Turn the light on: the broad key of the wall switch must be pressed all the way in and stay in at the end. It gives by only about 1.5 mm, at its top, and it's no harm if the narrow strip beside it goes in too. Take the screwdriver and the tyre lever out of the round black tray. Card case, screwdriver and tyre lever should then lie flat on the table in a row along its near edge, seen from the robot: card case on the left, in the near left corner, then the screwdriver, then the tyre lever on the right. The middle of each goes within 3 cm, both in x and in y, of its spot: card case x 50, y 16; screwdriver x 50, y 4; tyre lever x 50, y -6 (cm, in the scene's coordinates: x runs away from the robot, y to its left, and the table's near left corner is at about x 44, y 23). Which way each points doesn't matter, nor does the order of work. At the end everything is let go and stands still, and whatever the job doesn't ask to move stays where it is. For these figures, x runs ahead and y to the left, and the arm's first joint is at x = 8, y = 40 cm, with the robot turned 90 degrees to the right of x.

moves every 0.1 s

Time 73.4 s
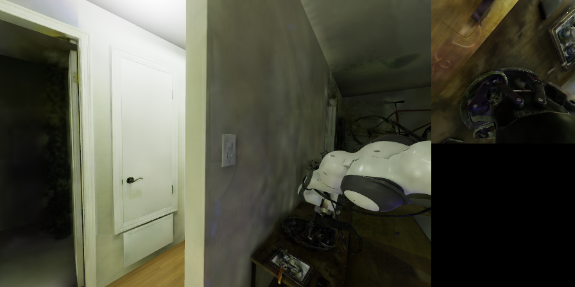C503 R636644436481598498402481502069e608520343

R499500501502498501500
R499502501502498501500
R499504501
R499506502
R499508502
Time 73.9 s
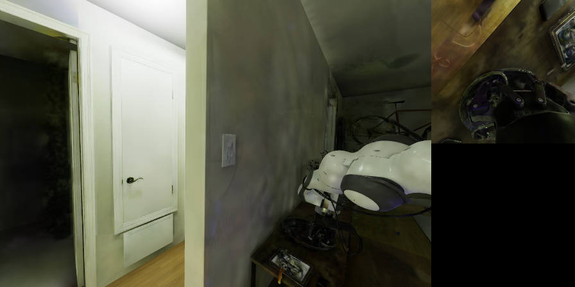C503 R636644436481598497402481500069e608519343

R499509502
R499511502
R499511502
R499510502
R499510502
R499510502
R499510502
R499510502
R499510501
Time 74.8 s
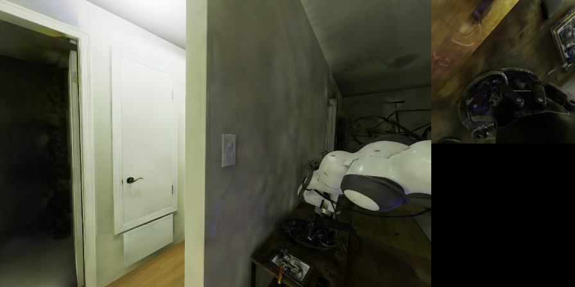C503 R636645436481598498402481499069e608520343

R500508500
R500508500
R500507499
R500507499
R500507498
R500507498
R500507498
R500507498
R500507498
R500507498
R500507498
R502506499
R504505500
R505505501
R507504502
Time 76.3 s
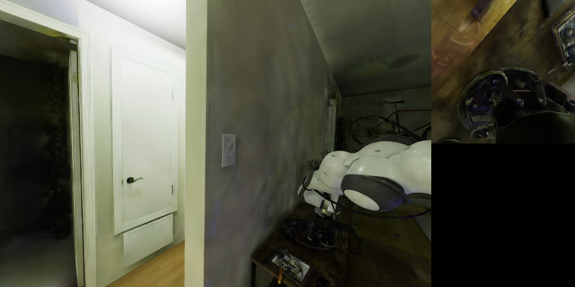C503 R636645437480598500402480500069e608520343

R508504503
R510504503
R510504504
R511503504
R511503505
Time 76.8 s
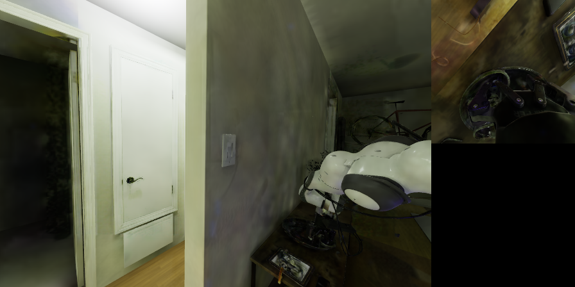C503 R637645437480598500402480500069e609520344

R511503505
R509503505
R508503504
R506503504
R505503503
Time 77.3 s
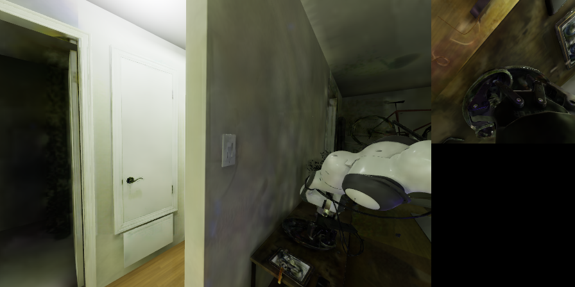C503 R639645438479598500402479501069e610520344

R505503503
R505503503
R504503503
R504503503
R504503503
R504503503
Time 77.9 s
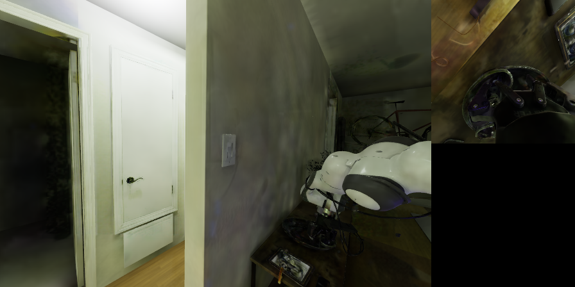C503 R639645438478598499402478501069e611520345

R504503503
R504503503
R504503503
R504503503
R506503504
R507503504
R507501504
R507500504
R506497504
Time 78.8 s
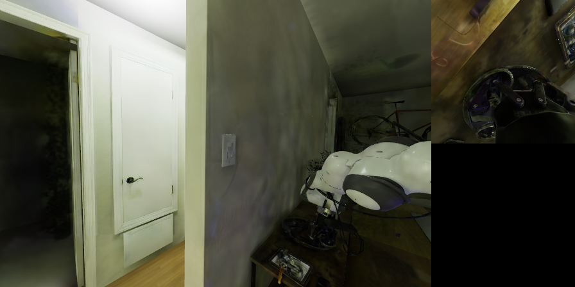C503 R639645438478598499402478501069e611520345

R505495503
R503494502
R501493501
R498493500
R495494498
R495494498
R493494497
R491495495
R489495494
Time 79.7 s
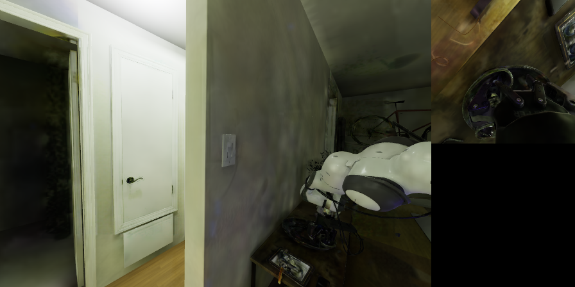C503 R639645438479598499402479500069e611521345

R489496494
R491496494
R494496494
R497496494
R499496495
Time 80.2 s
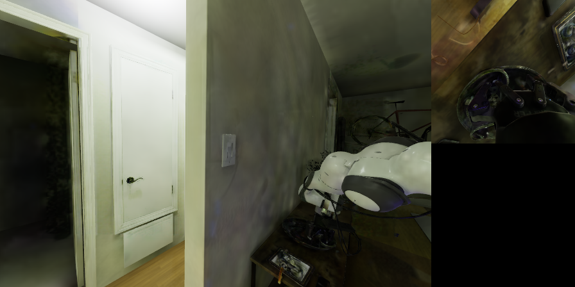C503 R636645438479598499402479498069e609521344

R500495495
R500495496
R500495498
R501495499
R501496500
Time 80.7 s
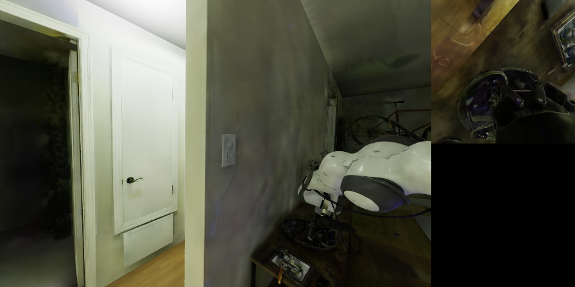C503 R636645436481598498402481499069e608520343

R501497501
R500498502
R499499502
R499499503
R499500503
R499500503
R499500502
R499500502
R499501502
R499501502
R499501502
R499503502
R499505502
R499507501
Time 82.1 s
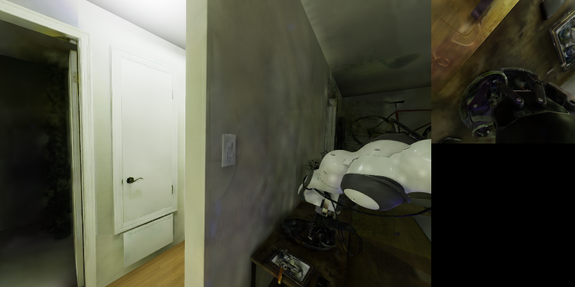C503 R636644436481598499402481500069e608519343

R500509501
R501511501
R501513501
R501512501
R501511501
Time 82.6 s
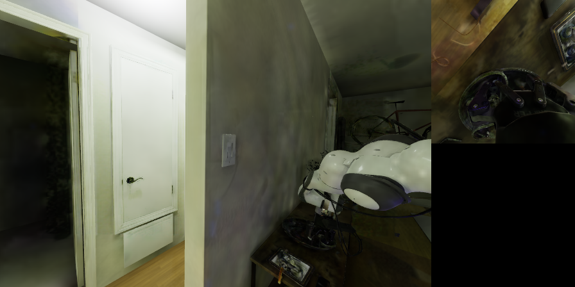C503 R636645436481598499402481500069e608519343

R501510501
R501510501
R501510500
R502509499
R502507498
R502507498
R502507498
R502507498
R502507497
R502507497
R502507497
R502507497
R502507497
R502507497
R504506499
R506506500
R508506501
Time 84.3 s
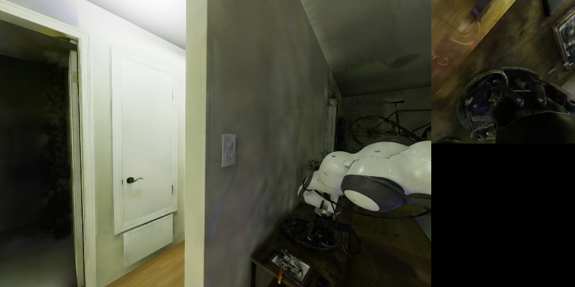C503 R636645437480598500402480499069e609520344

R510506502
R511506502
R512506502499500499500
R512506502
R512506501
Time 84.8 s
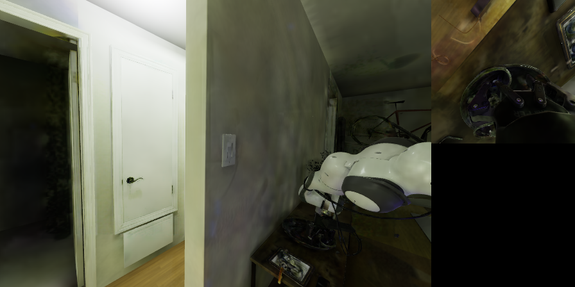C503 R638646439481598500402481500069e610521344

R513506501
R513506501499500498500
R512506500
R510506498
R510506497
